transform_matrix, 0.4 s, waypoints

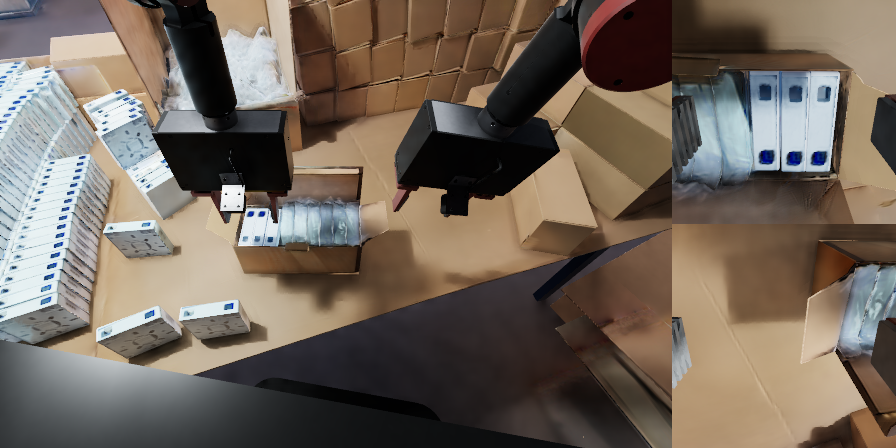R 423 -69 197, 15 22 -97, -20 96 19, 70. L 386 180 171, 0 0 -100, -17 99 0, 66. Base. Head 10 52. Camera 105 9 539, 61 9 -79, 16 -99 1
right matrix: -0.970 -0.195 0.145 0.423 -0.161 0.963 0.217 -0.069 -0.182 0.188 -0.965 0.197; gripper: 0.070
left matrix: -0.986 -0.169 -0.005 0.386 -0.169 0.986 -0.002 0.180 0.005 -0.001 -1.000 0.171; gripper: 0.066
base: 0.000 0.000 0.000
head: 0.173 0.908

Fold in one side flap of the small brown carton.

right matrix: -0.968 -0.197 0.158 0.424 -0.156 0.959 0.235 -0.051 -0.198 0.203 -0.959 0.200
left matrix: -0.986 -0.169 0.008 0.386 -0.169 0.986 0.000 0.180 -0.008 -0.001 -1.000 0.172; gripper: 0.065
base: 0.000 0.000 0.001
head: 0.173 0.906
